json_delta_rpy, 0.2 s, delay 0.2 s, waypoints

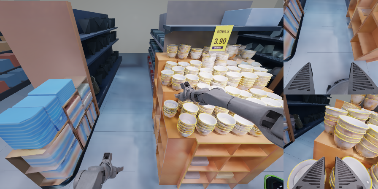R 854 -271 203, 84 11 -53, 27 -93 24, 30. L 437 220 -130, 49 -1 -87, 0 -100 2, 119. Base. Camera 56 23 723, 84 0 -55, 1 -100 0

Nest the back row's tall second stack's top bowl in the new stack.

{"right": {"position": {"x": 16.7, "y": -158.7, "z": 94.4}, "rotation": {"roll": 2.3, "pitch": -4.6, "yaw": -0.3}, "grip": 0.26}, "left": {"rotation": {"roll": 0.0, "pitch": -0.1, "yaw": 0.0}}}
